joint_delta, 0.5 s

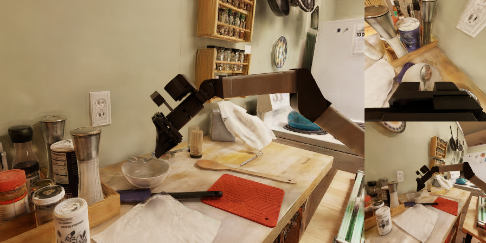R joints 30 147 139 -37 -19 -18, 526 352 85, 42 61 -67, 82 -57 -1, 5. Camera 59 759 336, 66 -71 -23, -73 -68 3

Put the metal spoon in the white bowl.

R505527496505487500496
